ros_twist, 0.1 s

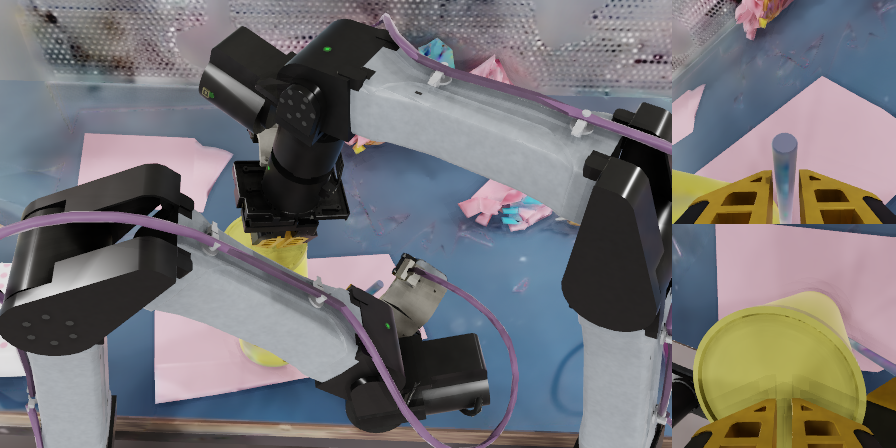R 198 80 198, 12 26 -96, 27 -94 -23, 3. L 190 -16 97, 90 6 -43, -21 -81 -54, 9. Camera -287 -2 779, 65 2 -76, 4 -100 0

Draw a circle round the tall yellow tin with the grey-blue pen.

right_twist: {linear: {x: 0.000, y: 0.000, z: 0.000}, angular: {x: 0.00, y: 0.00, z: 0.00}}
right_gripper: {position: 0.004}
left_twist: {linear: {x: -0.051, y: 0.032, z: 0.005}, angular: {x: 0.02, y: 0.09, z: -0.38}}
left_gripper: {position: 0.000}
